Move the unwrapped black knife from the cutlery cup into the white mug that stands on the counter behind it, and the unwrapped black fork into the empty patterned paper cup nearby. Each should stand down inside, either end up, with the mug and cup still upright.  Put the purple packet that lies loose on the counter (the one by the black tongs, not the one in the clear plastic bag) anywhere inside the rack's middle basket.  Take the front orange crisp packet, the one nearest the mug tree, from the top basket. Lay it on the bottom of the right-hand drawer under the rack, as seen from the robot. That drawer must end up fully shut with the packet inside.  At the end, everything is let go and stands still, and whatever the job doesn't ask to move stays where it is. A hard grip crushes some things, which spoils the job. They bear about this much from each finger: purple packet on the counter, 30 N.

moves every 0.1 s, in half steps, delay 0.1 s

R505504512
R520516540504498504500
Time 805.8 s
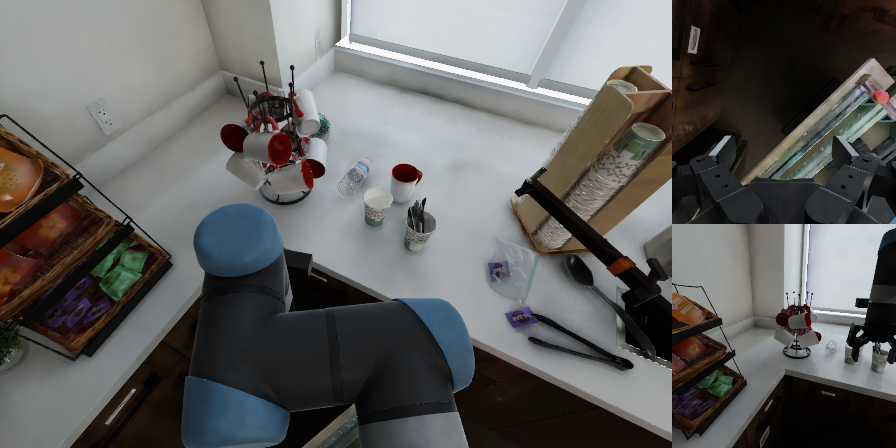C554 R477635286498600498598501481085

R544532582511496509500
R578554627519494512500
R618572664527492514500
R660586686535490511500
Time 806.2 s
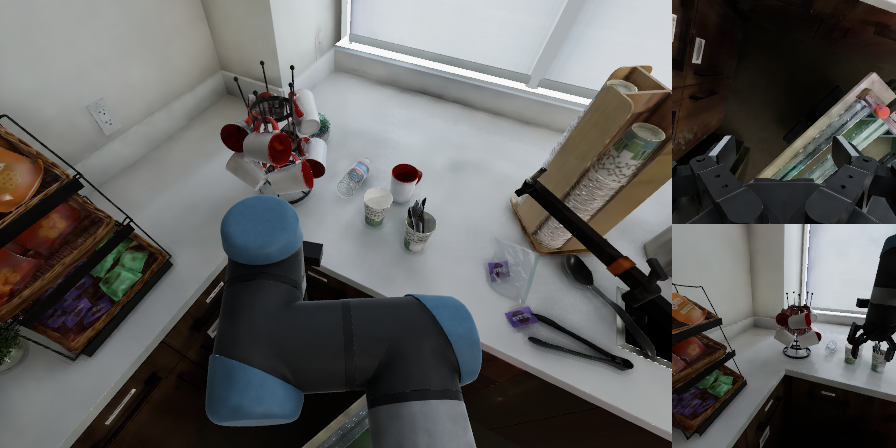C554 R483638297495600503598506482085

R638572646529492507500
R666576641532492503500
R691578629536492499500
R716580619538490494500
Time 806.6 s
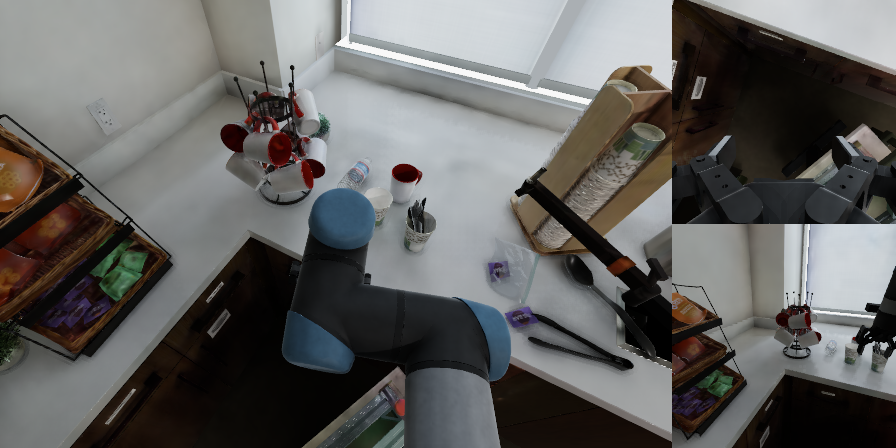C554 R502647316491598517599511487085

R675564588530492495500
R673558568529492491500
R653550548525494490500
R626542533519496490500
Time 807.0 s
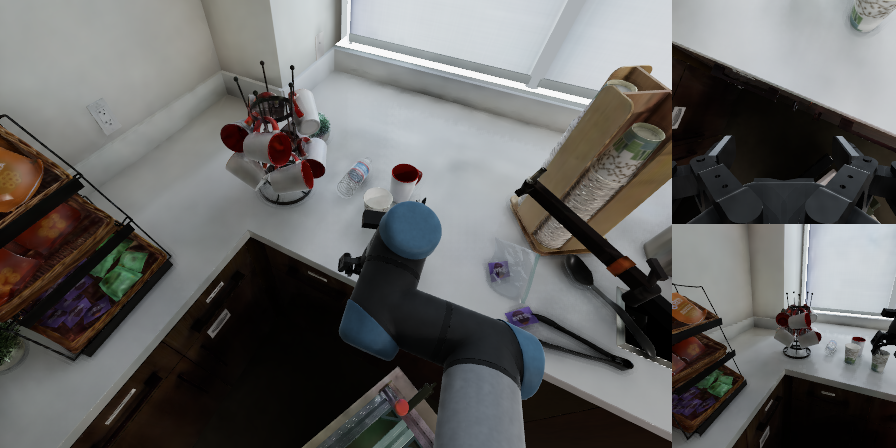C554 R524654328493595531599509492085

R590532520513496493500
R555522509508498495500
R528516501
R512510499
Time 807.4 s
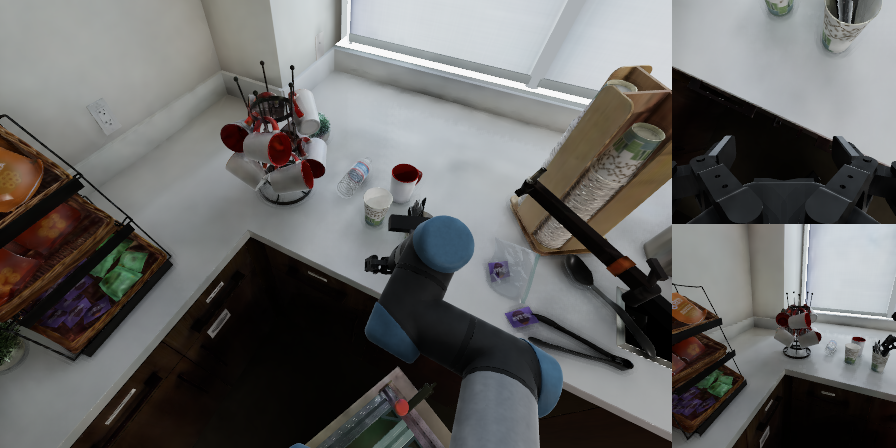C554 R535657330496593536600506494085

R504510498
R500508498
R500508496
R498506498
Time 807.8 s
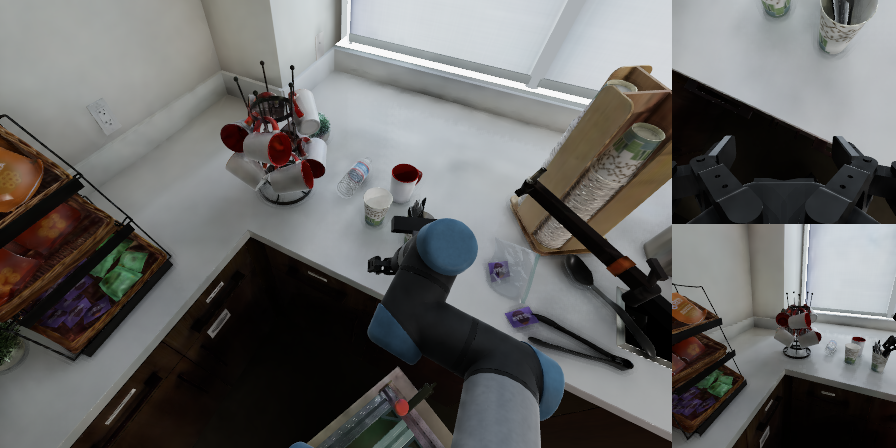C554 R535657330496593536600506494085

hold
hold
hold
hold
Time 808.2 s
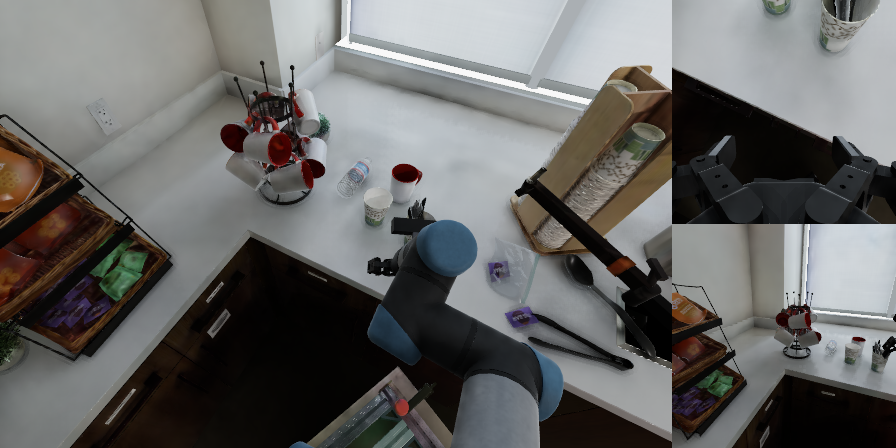C554 R535658330496593536600507494085

hold
R503498506
R508502519506500503500
R520504540513498505500
R532508567523498508500
R549512592531496509500
R563516611541494510500
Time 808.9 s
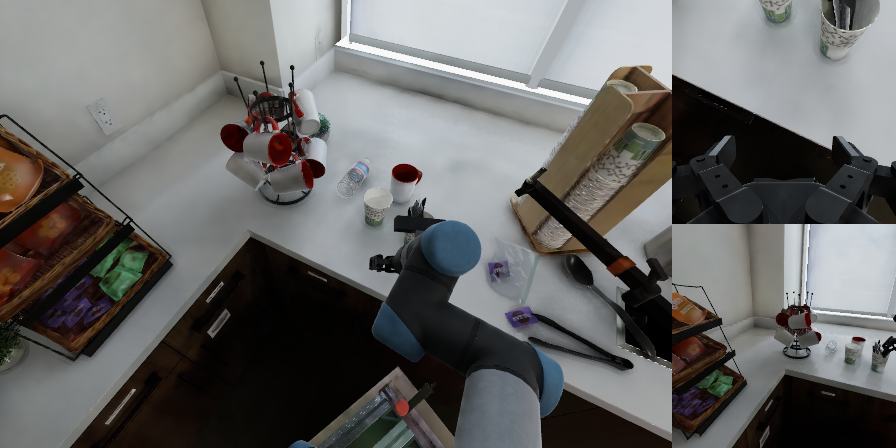C554 R537659336493591541599509495085

R576518622549492510500
R586520625555490509500
R594520622561488506500
R599520611563486504500
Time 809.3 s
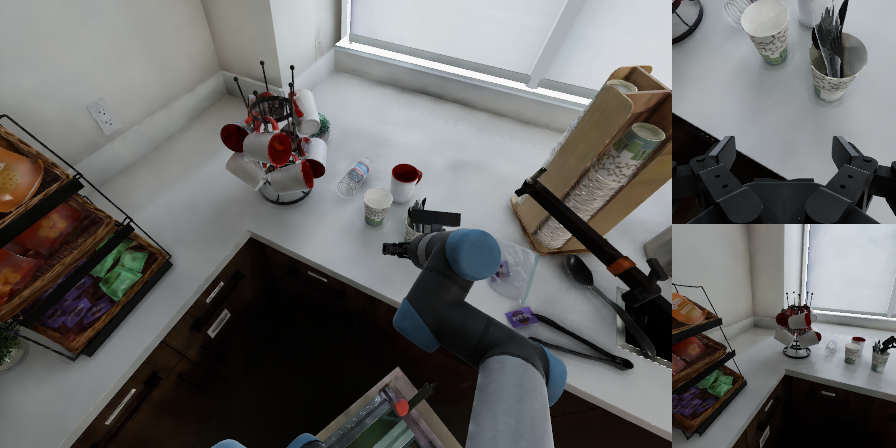C554 R546661350488580559599514501085

R599520595564484500500
R595518576564482498500
R588518556564482494500
R578518537562482492500
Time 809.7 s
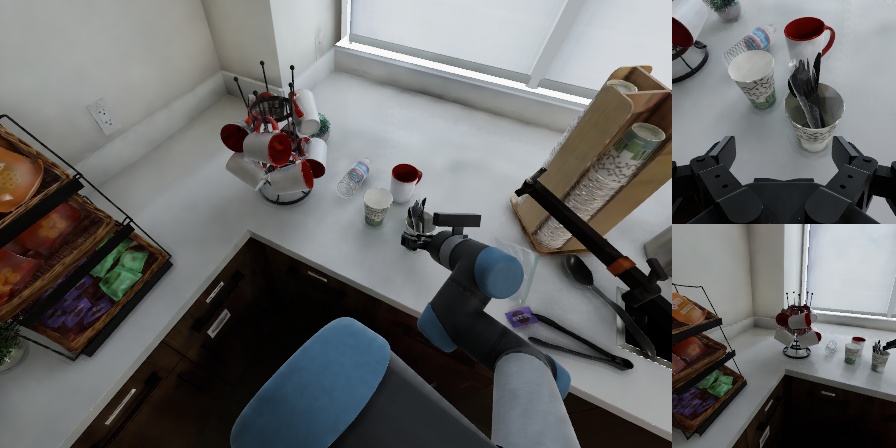C554 R558664362483562577598513511085

R568518520557482491500
R555518505551484489500
R544516496543486488500
R531514491533488489500
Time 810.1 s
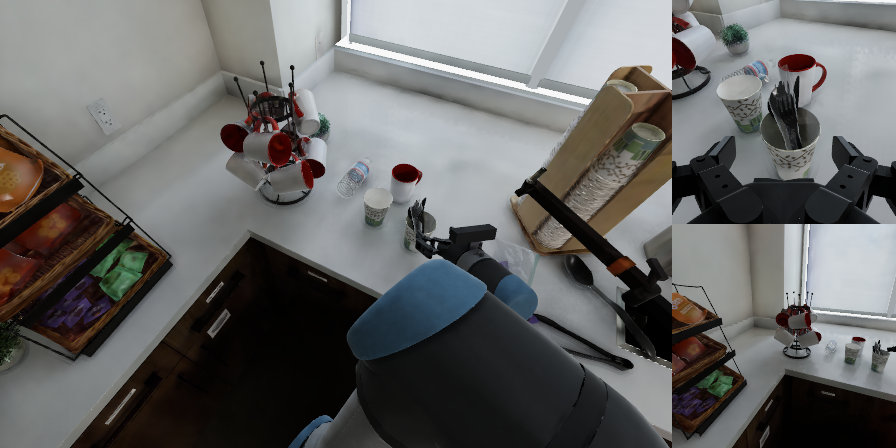C554 R565666365479543588598506520085

R521512490525492492500
R513508491516494495500
R509504493510496497500
R506502495
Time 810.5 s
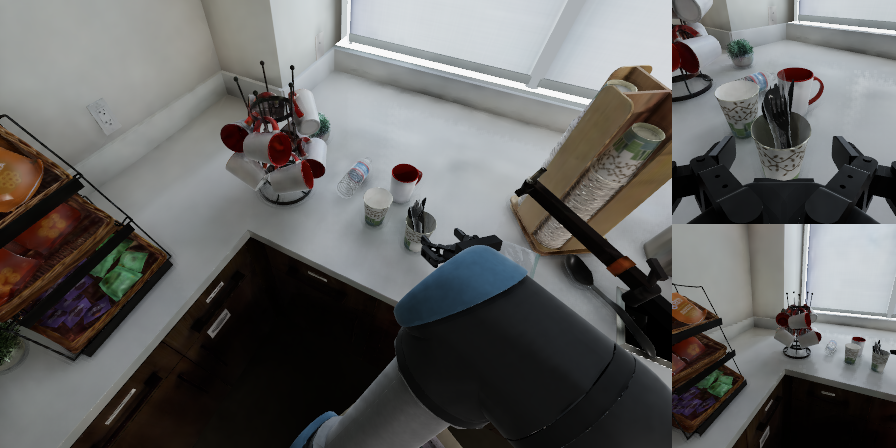C554 R568667364477535591597501524085

R504502498
hold
hold
hold
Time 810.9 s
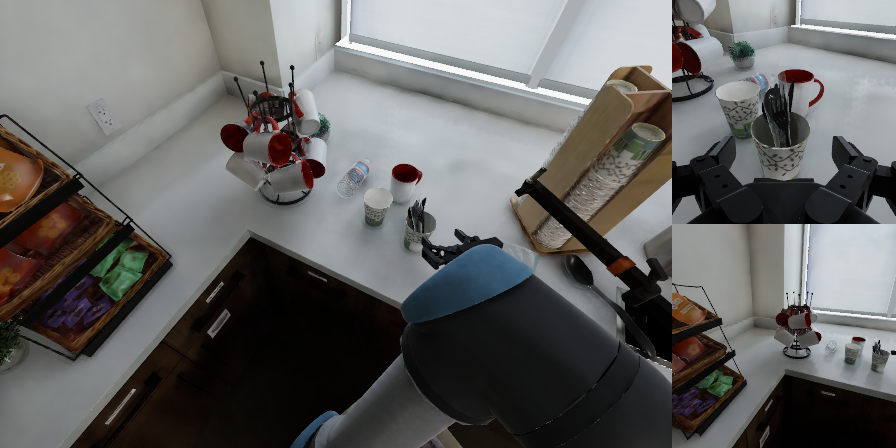C554 R568667364477534591597500525085

hold
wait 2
R501496512500498504460
R500494524503496506460
R499490536503494510460
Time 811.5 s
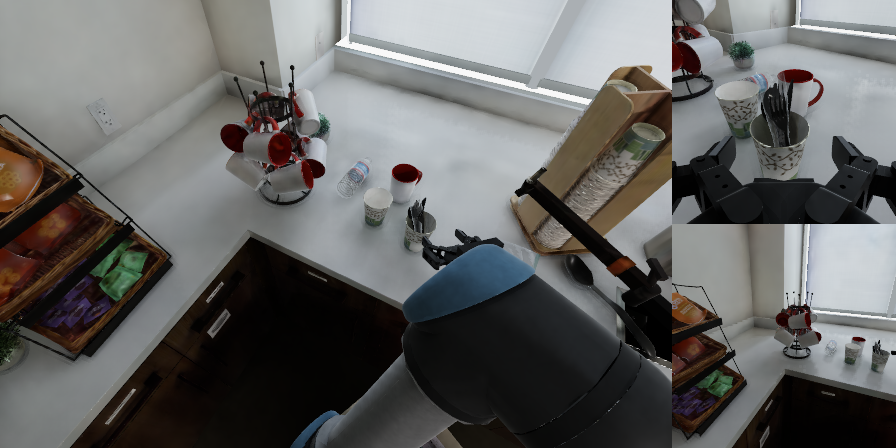C554 R568667364476534591597500525085

R499492534503494510490
R498490538503494512460
R498490540503494512460
R496490545505492514461
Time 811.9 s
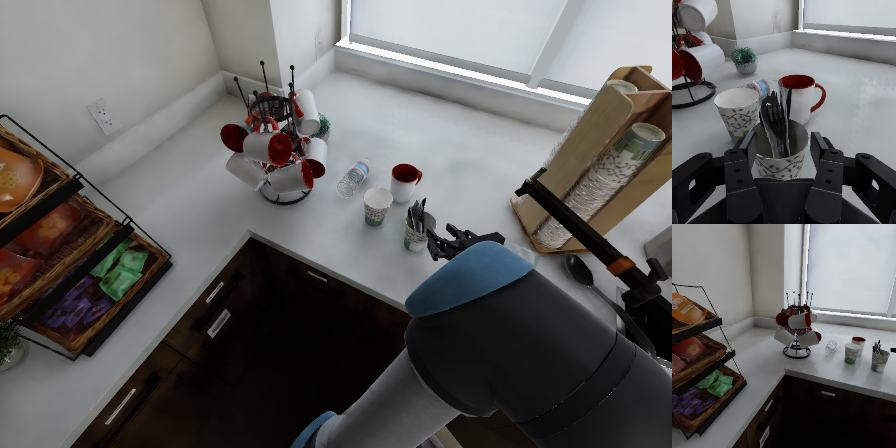C554 R568666368473531591596504527045

R496488549505492514464
R497488551505490514470
R497488551505490514482
R497488551505490516495
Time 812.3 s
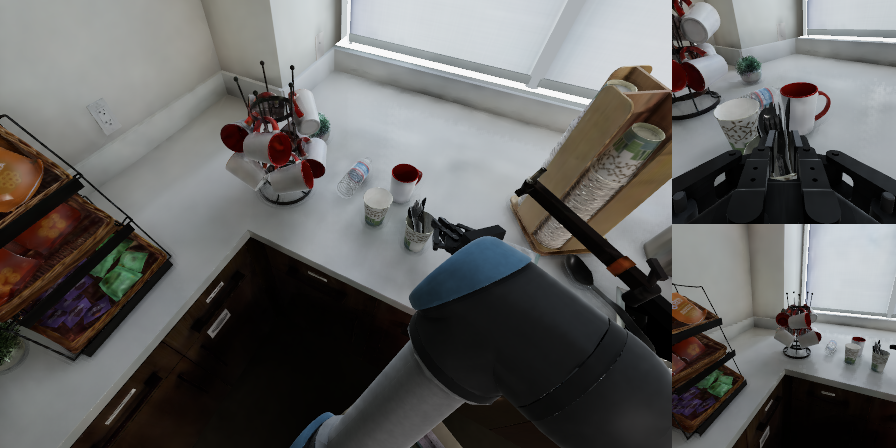C554 R568665374468528591595509531009

R493490551505492514500
R490492549503494512500
R490494547503494510500
R488496545503494508500
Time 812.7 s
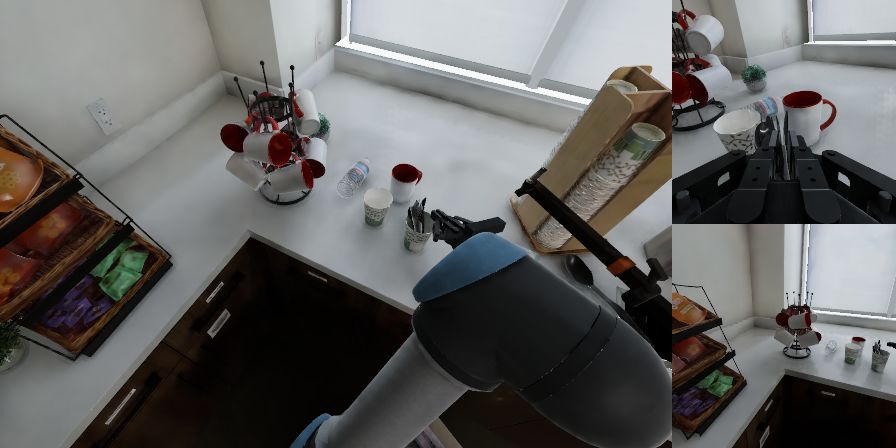C554 R568664379464524590593513534009

R490496543503496508500
R490496539503496506500
R489496535503496506500
R491496531503496506500
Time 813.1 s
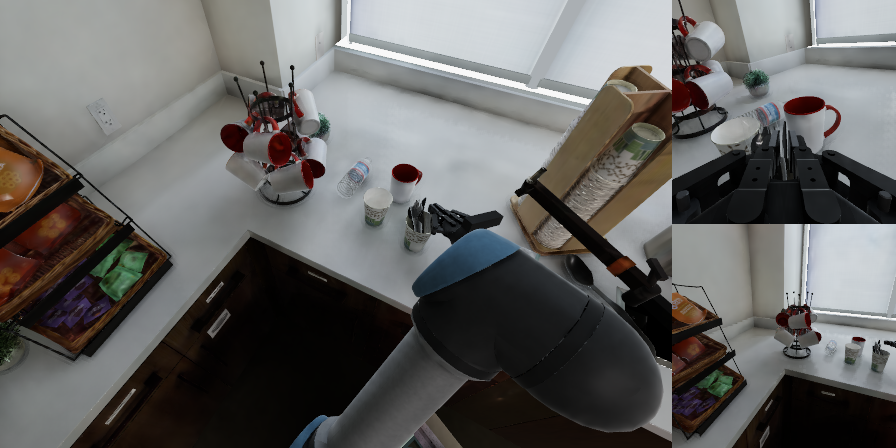C554 R567664384462522590592515535009

R491498529502496504500
R492498527
R492498523500498504500
R492498521
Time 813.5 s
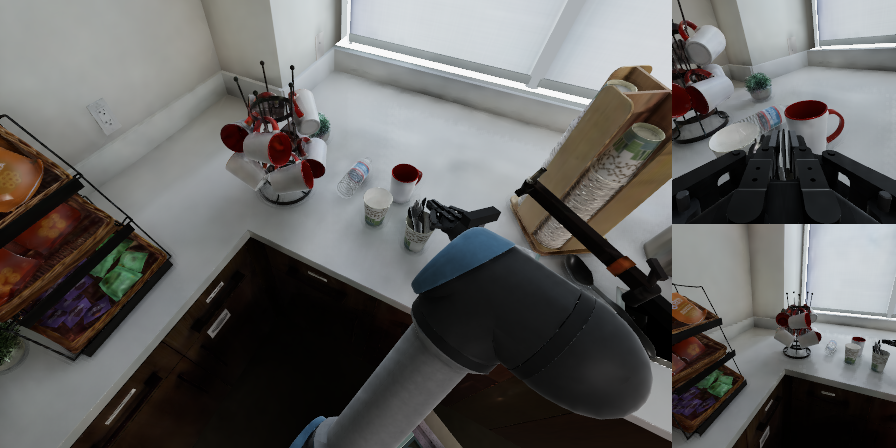C554 R566663387460521589591517537009

R492500517
R492500517
R493502515
R493502515
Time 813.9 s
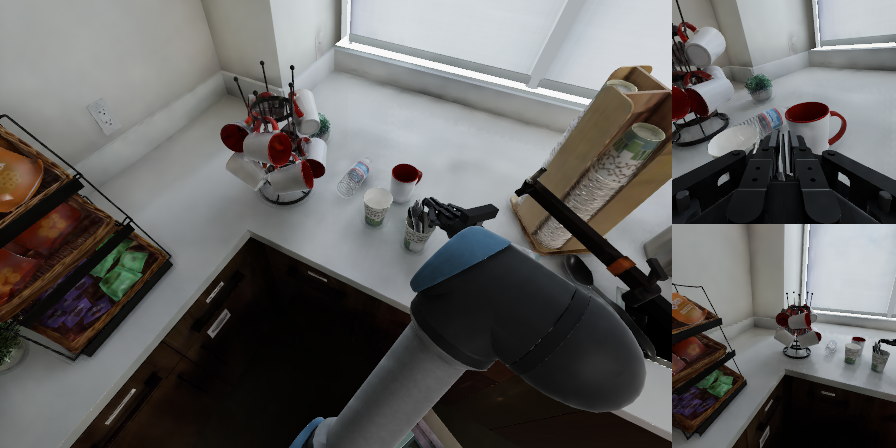C554 R566663389460520589591518537009

R493502515
R493500513
R493500513
R493500511
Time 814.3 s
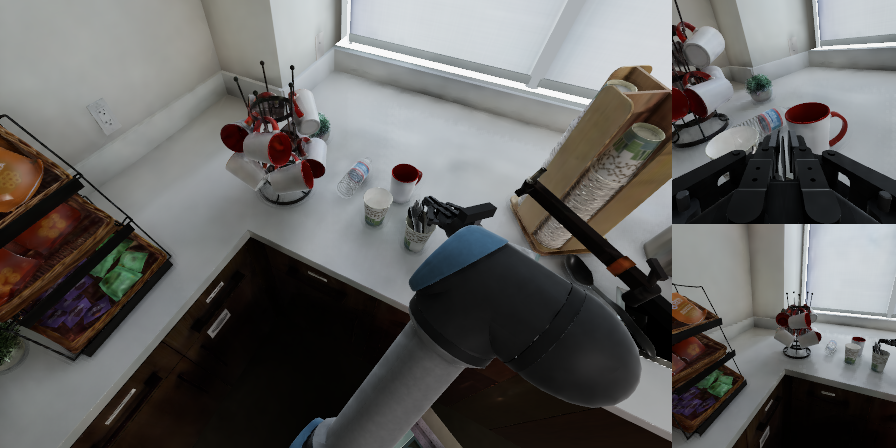C554 R565664390460520589591518537009

R495500511
R495500511
R495500511
R495500511
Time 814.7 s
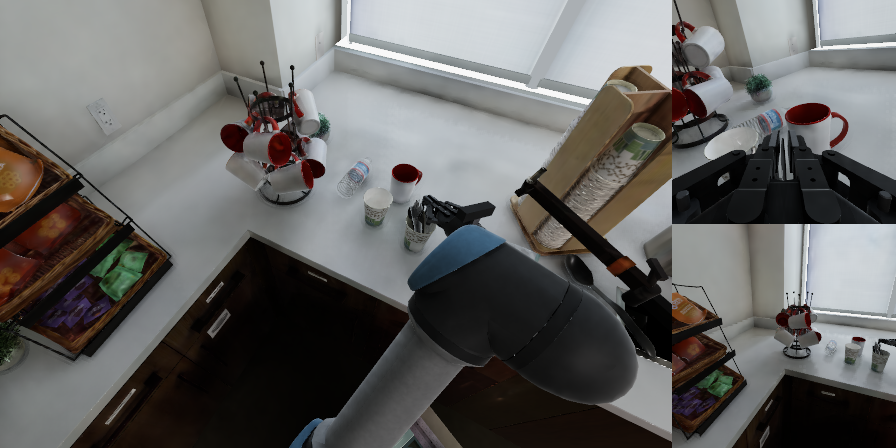C554 R565664391460520589591518537009

R495500511
R493500511
R493500511
R495500511
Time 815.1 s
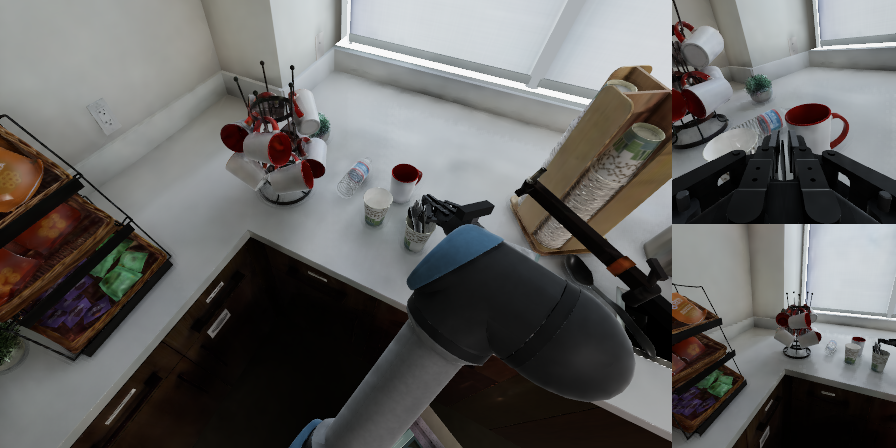C554 R564664392460520589591518537009

R495500509
R497500506
R496500504
R496500502
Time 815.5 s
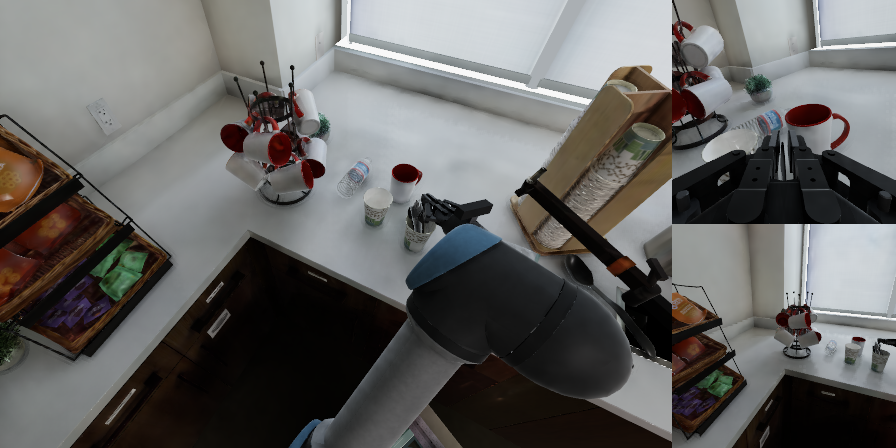C554 R564664393460520589591518537009

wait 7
R502500500502500500491
R502498502502500500491
R502492502500506498491
R502484504500514496491
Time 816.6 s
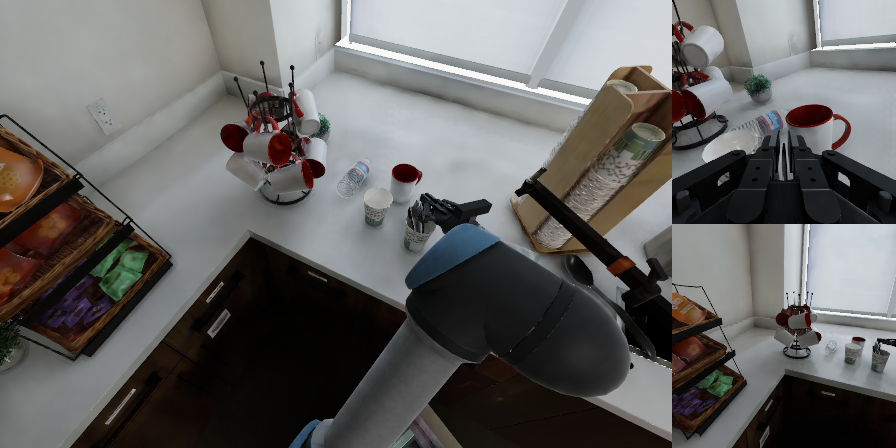C554 R564664393460520589591517537004

R502472504497524494500
R503462506497534494500
R502456504497536494500
R502452504497540492500
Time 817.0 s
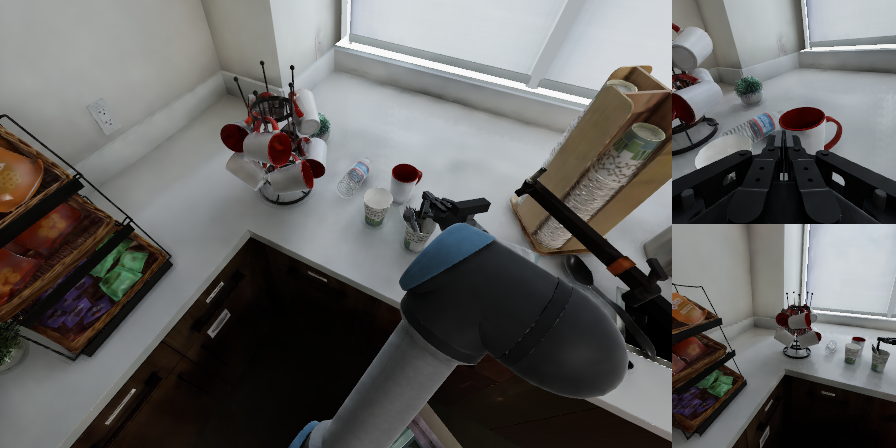C554 R564662394470522593595516527001

R502450504497542492499
R502450504497542492499
R502450504497542492499
R502448504497544492499
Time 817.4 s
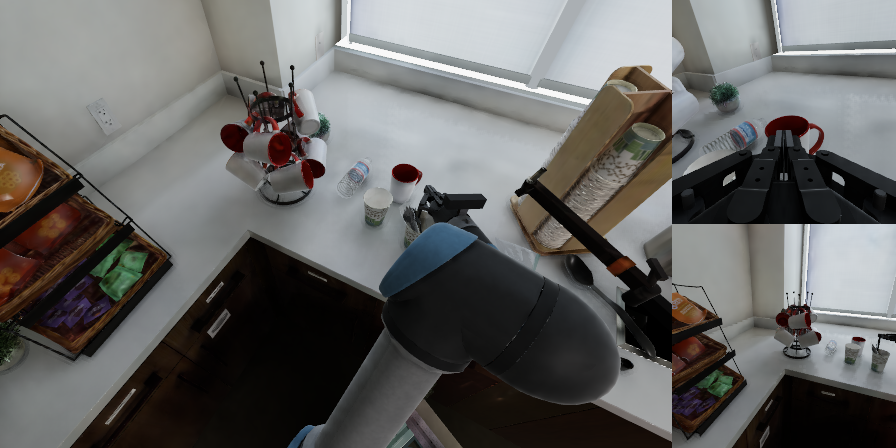C554 R565657395487524596599513510001

R502450502497542492499
R502448502497542492499
R502448502497544492499
R502450502497542492499
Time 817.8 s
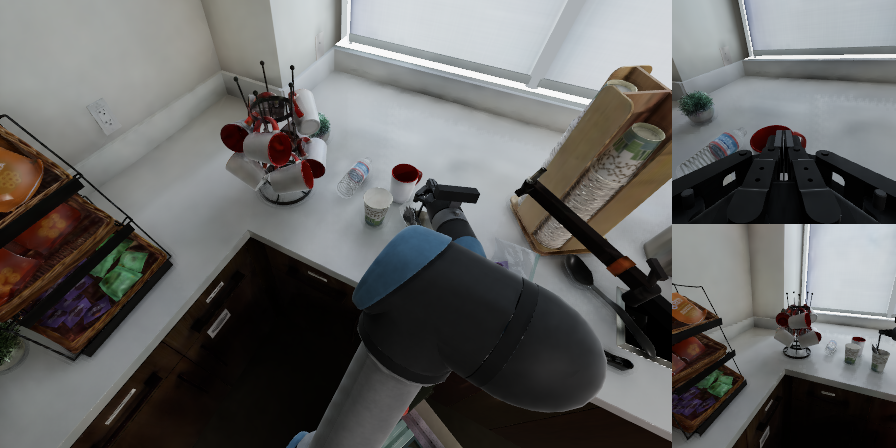C554 R565651396505525597599510492001

R502450500497542492499
R502450500497544492499
R502452500495542494499
R502450502495542492499
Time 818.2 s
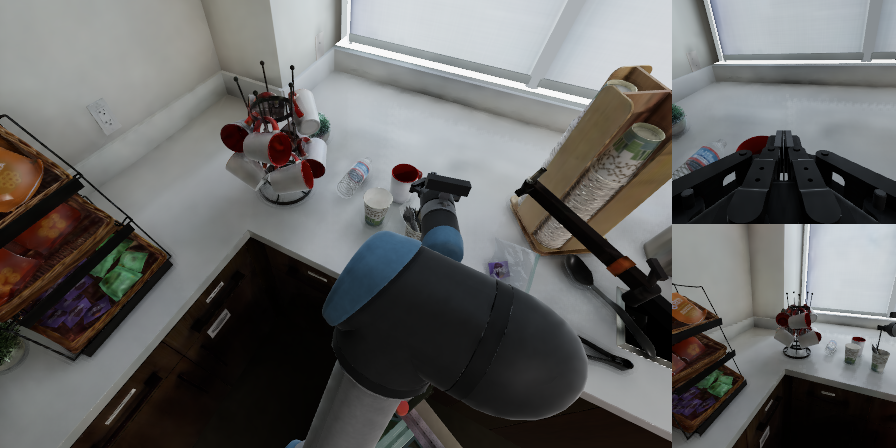C554 R566646396523526594596507475001

R502448502495544492499
R502448502497540492499
R502446502497538492499
R502446502497536494499
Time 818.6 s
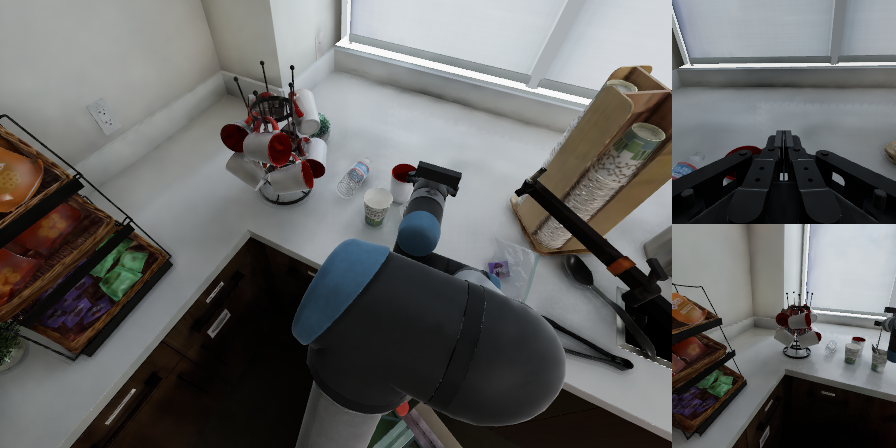C554 R566641397540527588591503458001

R502444502497534494499
R502448502497530494499
R500448502500524496499
R500446502500518496499
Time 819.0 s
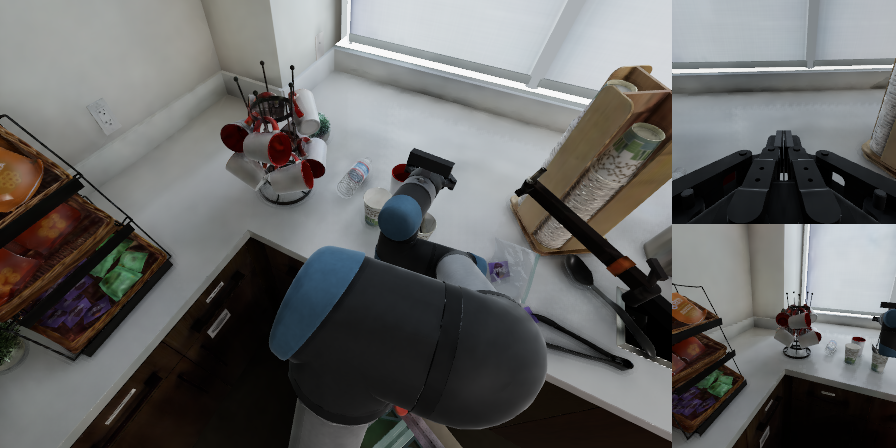C554 R567636397552527581584501446001

R500444502500512498499
R500442504500508498499
R500442504500506498499
R500442504
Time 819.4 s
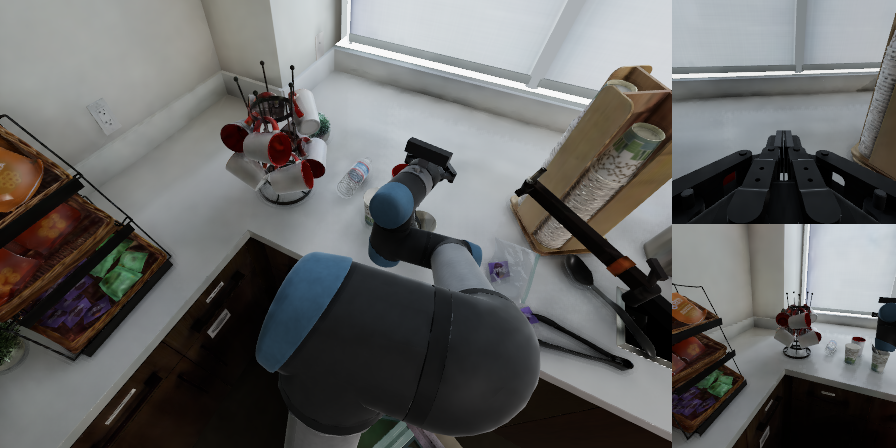C554 R567630398556527578581500442001

R500442504500506498499
R500452502
R500450502
R500450502
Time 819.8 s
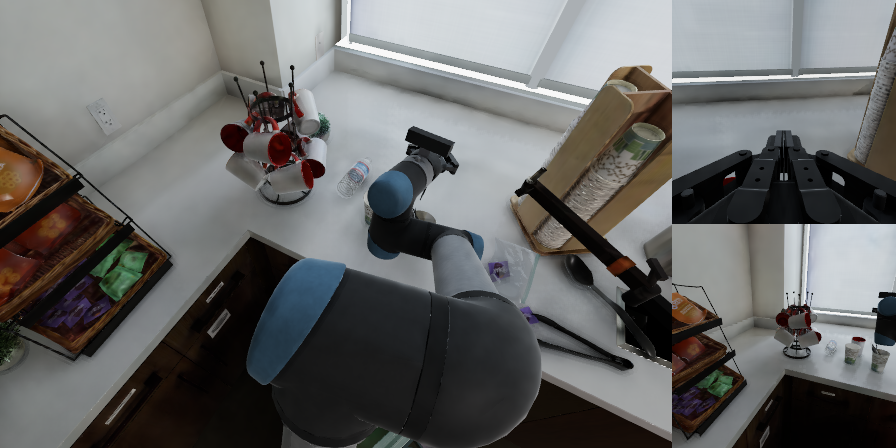C554 R567625399558527577580499440001

R500448504
R498446504
R498458502
R498468500
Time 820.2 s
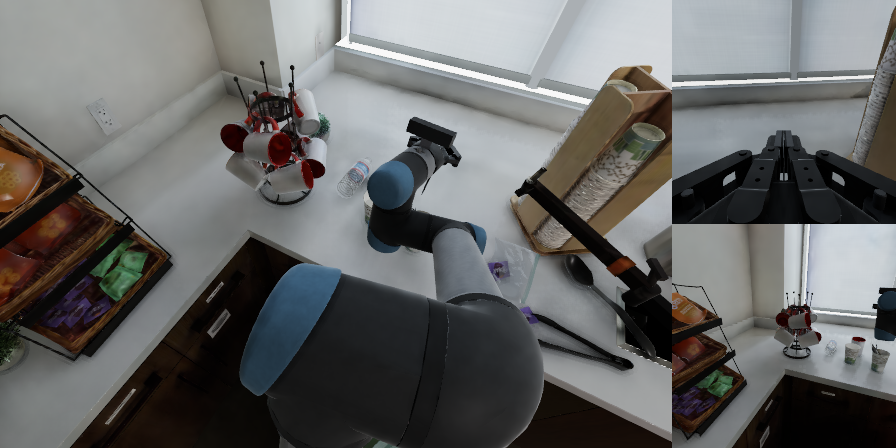C554 R567619399558527577580499440001

R498478498
R500484498
R500488498
R500490498
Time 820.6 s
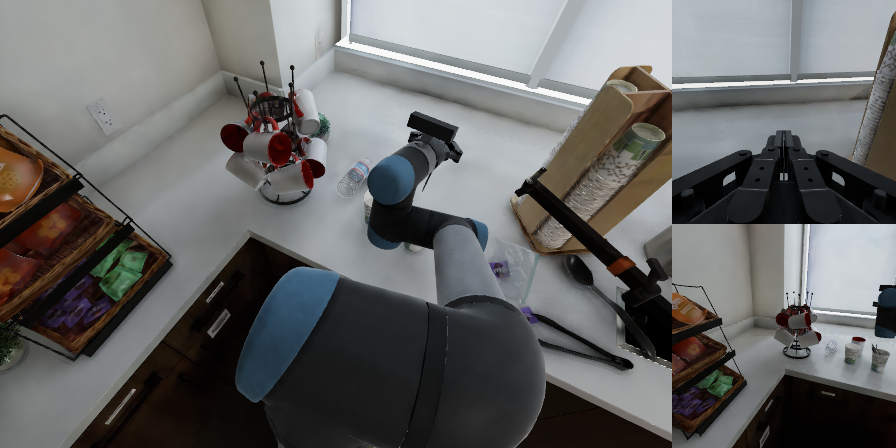C554 R567618400558527577580499440001

R500494498
hold
hold
hold
